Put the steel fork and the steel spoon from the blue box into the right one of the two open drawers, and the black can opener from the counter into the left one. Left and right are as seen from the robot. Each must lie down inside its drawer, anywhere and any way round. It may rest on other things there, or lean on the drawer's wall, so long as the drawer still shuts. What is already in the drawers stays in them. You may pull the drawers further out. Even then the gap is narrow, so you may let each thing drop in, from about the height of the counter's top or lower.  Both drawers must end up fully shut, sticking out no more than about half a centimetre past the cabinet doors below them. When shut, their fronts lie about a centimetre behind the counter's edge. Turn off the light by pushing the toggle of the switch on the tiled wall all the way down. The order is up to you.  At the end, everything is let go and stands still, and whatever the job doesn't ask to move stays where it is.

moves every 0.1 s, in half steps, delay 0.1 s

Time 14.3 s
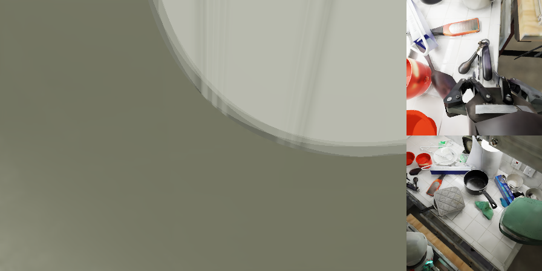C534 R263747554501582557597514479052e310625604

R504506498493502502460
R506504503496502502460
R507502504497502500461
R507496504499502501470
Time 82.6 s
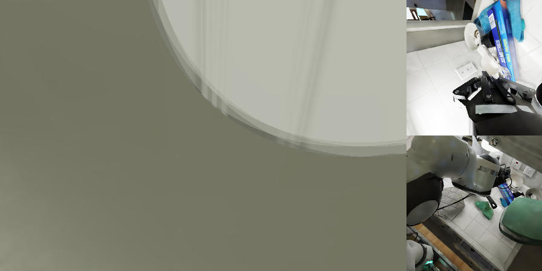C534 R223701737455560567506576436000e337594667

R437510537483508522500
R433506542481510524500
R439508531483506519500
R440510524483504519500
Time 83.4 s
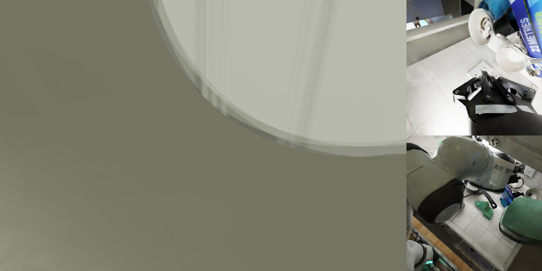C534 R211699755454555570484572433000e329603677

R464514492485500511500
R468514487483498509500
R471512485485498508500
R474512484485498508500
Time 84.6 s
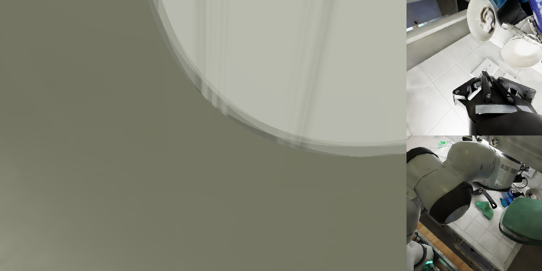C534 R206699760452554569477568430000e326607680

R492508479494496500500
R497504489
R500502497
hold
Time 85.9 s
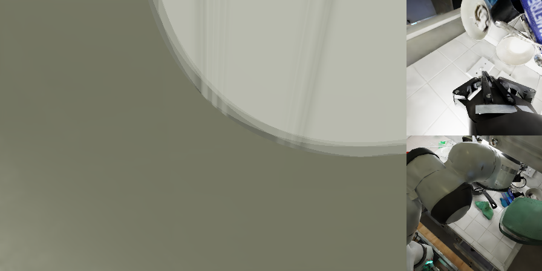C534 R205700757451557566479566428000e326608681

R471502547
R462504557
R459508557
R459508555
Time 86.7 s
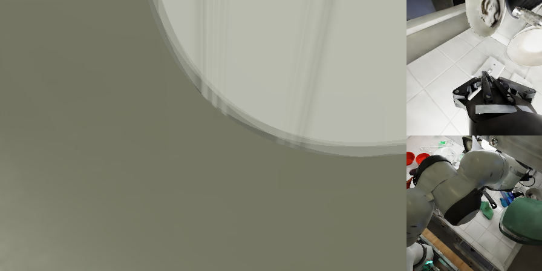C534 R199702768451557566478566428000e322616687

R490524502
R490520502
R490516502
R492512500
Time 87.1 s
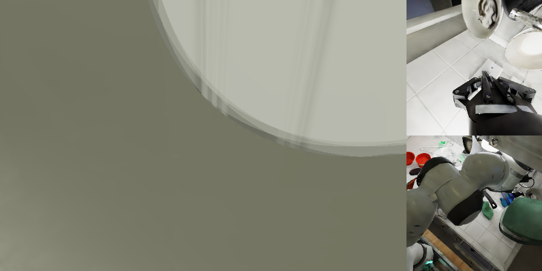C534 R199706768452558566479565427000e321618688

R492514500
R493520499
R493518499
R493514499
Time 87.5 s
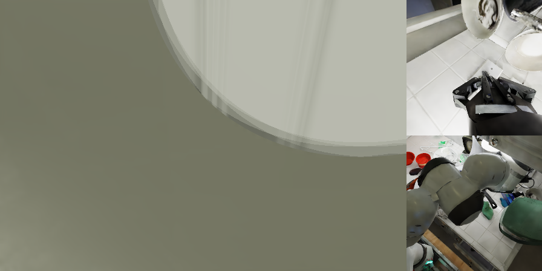C534 R199708768452558566480566427000e321619688

R492506500
R492500500
R492498500
R494498500
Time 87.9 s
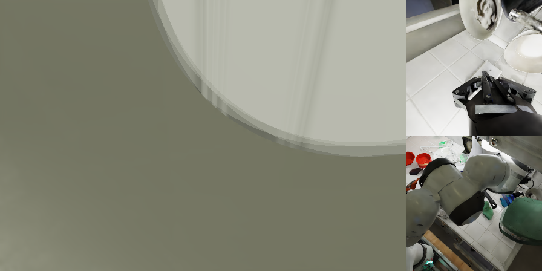C534 R198709768451557566480566427000e320620688

hold
hold
hold
hold
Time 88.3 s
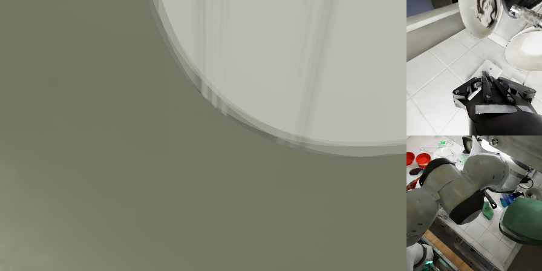C534 R197708768451556566478566428000e320620688

hold
R514502488492512503526
R527502476485522508526
R541504464479534514524
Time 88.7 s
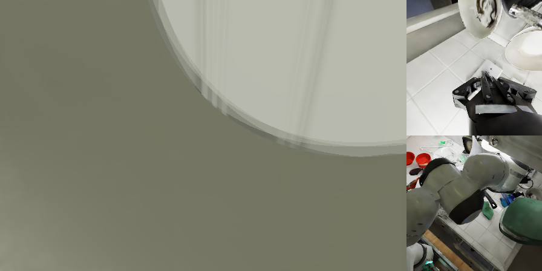C534 R198707769451556567474564427012e320620688

R554512446472542516514
R562518434471546517505
R569516433472550516500
R573508442475552515500
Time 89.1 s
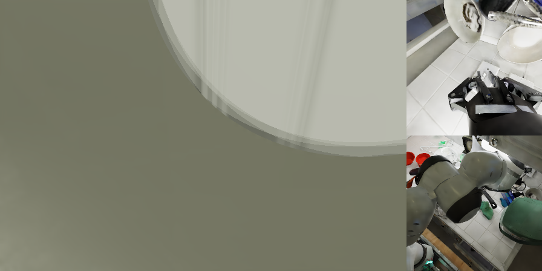C534 R201710764457560567454550426026e321617685

R575502449477552517500
R573502455480552519500
R572506459481550521500
R568512464481550524500
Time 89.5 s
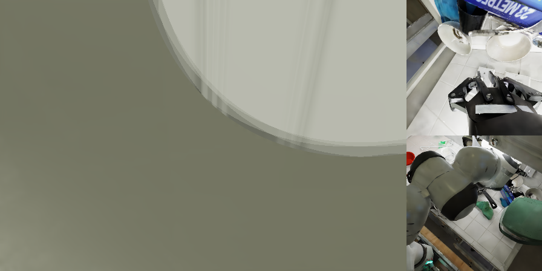C534 R205712759464563569435536433026e321614683

R562518467481550524500
R557522473483548525500
R550526478484548526500
R546528482483546528500
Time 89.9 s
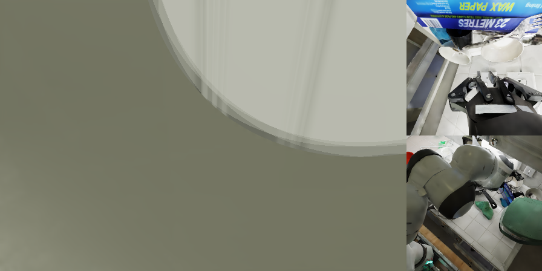C534 R210716757470564571417519447026e321612681

R543528485482546526500
R540528488477546525500
R539528489476546524500
R539526489473546521500
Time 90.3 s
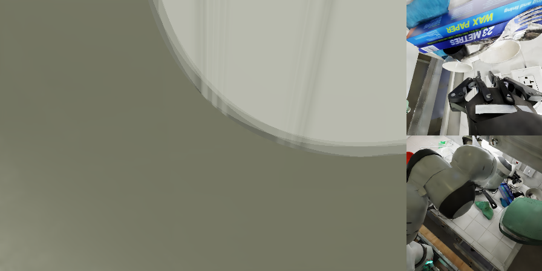C534 R212719756473566570406500465026e321613681

R541524491470546519500
R542520492470548516500
R541518491468548514500
R539514489467548510500
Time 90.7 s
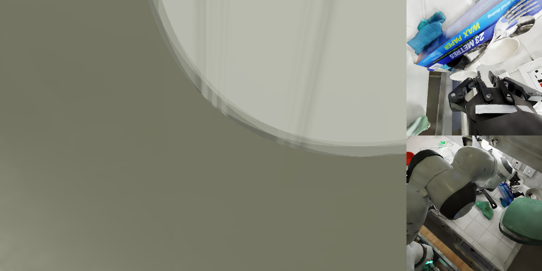C534 R216722756480573566402484487026e321613682

R535510488467546510500
R535508488466548507500
R535506488465548506500
R535506485465548503500
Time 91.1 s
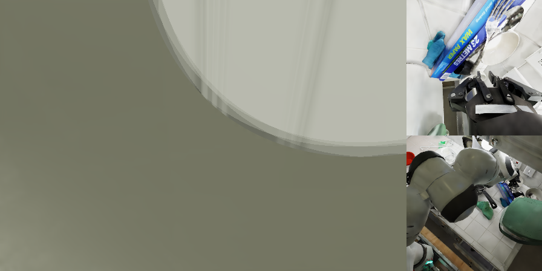C534 R220723756489582557404476516026e323613684

R533506484463546502500
R525508485472532499500
R518508484481520497500
R513510482487508494500
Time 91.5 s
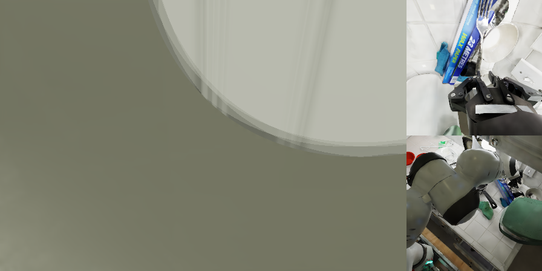C534 R222722756495587549410475535026e324613685

R513512479490504493500
R513510479490504493500
R515508481490504493500
R511504485491502495500
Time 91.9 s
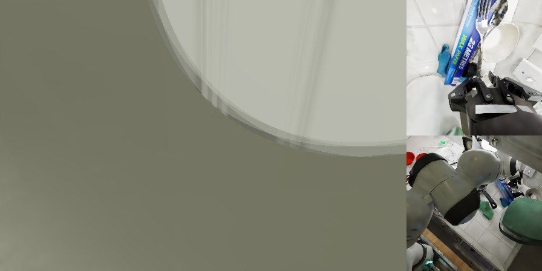C534 R223724755497589546411477539026e324614686

R508502491496498496500
R506500497
R504500498
hold
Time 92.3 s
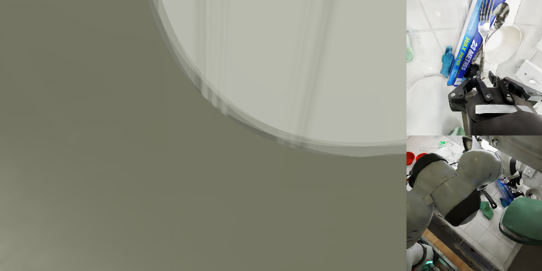C534 R223724754499590544410479539026e324614686

hold
hold
hold
R503514506
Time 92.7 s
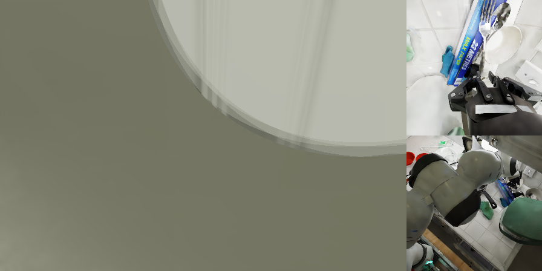C534 R224724754499590544410480539026e324614686

R502528513
R502542518
R501548525
R494546530
R487542532
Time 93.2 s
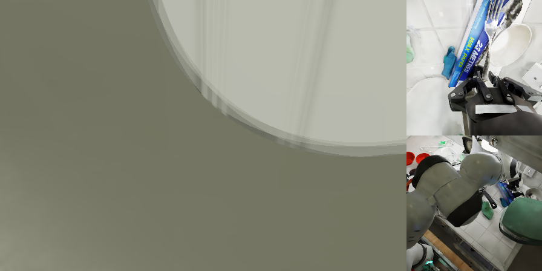C534 R226730755501591542410482540026e323616688

R483528528504498504500
R484516523504498504500
R488514519504498504500
R491512516506498503500
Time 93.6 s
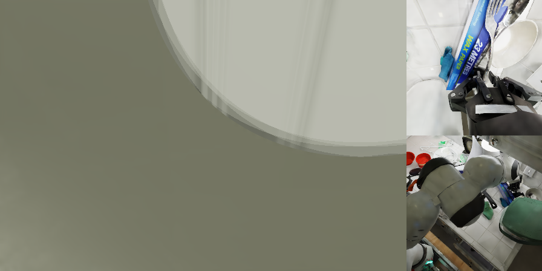C534 R225732756500591542410482540026e322618689

R492510515506498503500
R491508513506498503500
R491504510506498503474
R492502506503498503474
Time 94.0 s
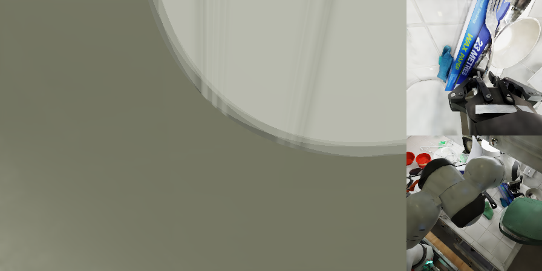C534 R225733758500590543410481539025e322619689

R493500502503500503476
R494496500501502501485
R497496500501502501486
R497496500501502501486
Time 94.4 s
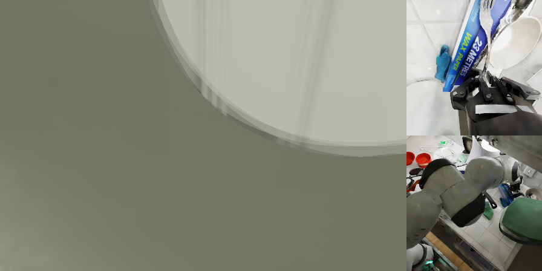C534 R224734758499590544410480538015e321620689

hold
hold
hold
hold
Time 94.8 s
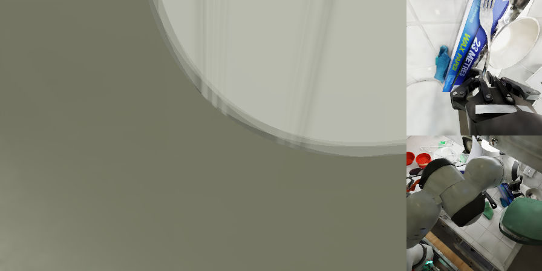C534 R224734758499590544410480539015e321620689

R510476495
R518456489
R532440480
R548428471
R567430455
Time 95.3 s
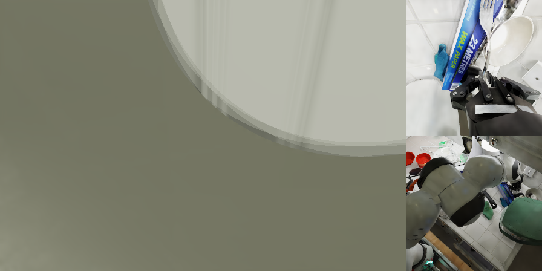C534 R223730759498589546410478538015e322618688

R581436446
R572454450494502497490
R557472457493502499490
R542486465493500499490
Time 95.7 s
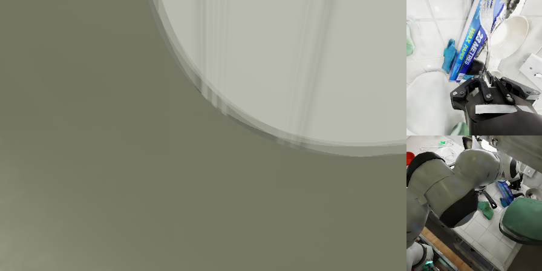C534 R230721756499588547410478538015e327610685

R530494470492500500490
R524496473492500500490
R521496476493500502490
R519492482
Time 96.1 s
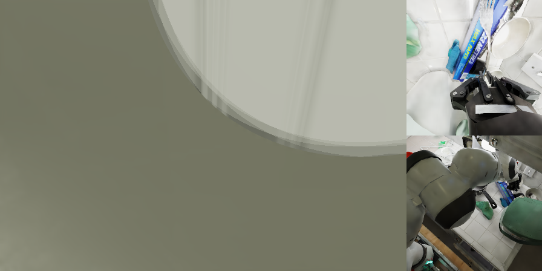C534 R231721754499589546410479539015e328608684

R515492486
R510494492
R503498497
hold
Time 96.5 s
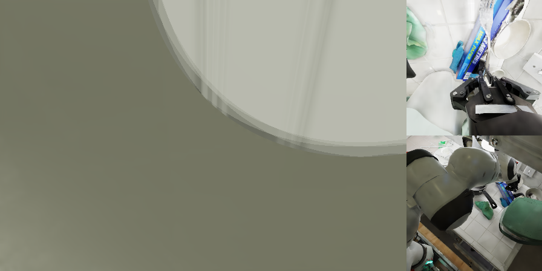C534 R234720752498590544411479540015e331606683

R494504503
R494504503
R494504503
R494504503
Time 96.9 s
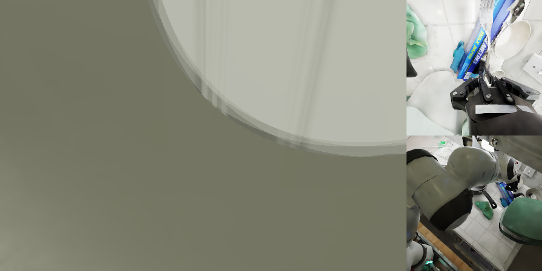C534 R234720752498590544410479539015e331605682

R496504504
R496504504
R496504504
R494504503
R506508497502506513490
R518514489504510525490
R547510472505516537490
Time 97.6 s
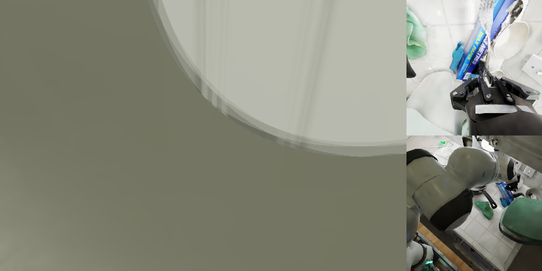C534 R233721751496590544411477539015e331605682

R577502456505518542490
R574490456504516531490
R584468446503512521490
R582450439501510514490
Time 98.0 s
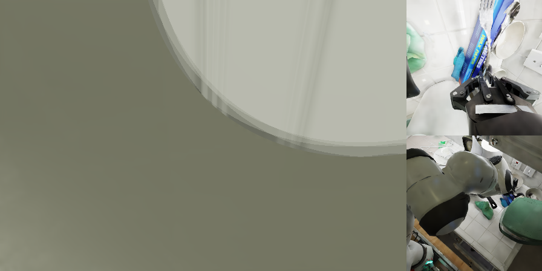C534 R240724748482587545419460544015e336600680

R586440432501508511490
R574448445500508508490
R589436437500504500490
R601426427497502494490
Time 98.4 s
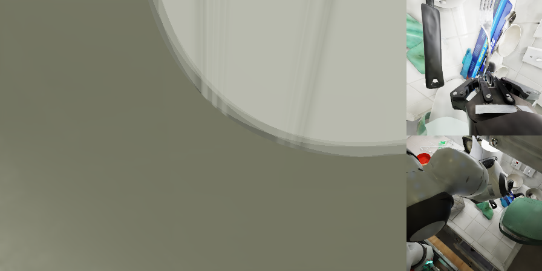C534 R248718741479587544422458546015e343593672

R608430422498500490490
R612434421499498486490
R615444426501498484490
R593460444502500486490
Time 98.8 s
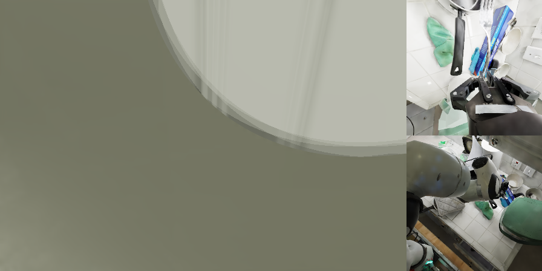C534 R257711733481589541421461547015e350587663

R595472451505502486490
R599482452506502484490
R608488449506500481490
R588488459506500484490
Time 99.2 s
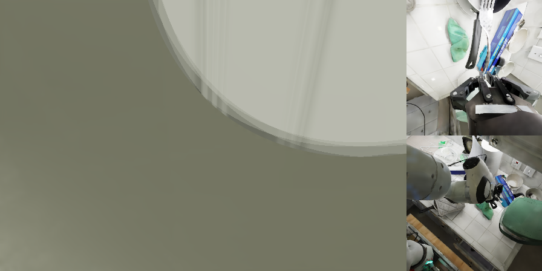C534 R268708726485590541418465546015e358583652

R591492461506502484490
R596498462508502483490
R606506461509502481490
R585502469509502484490
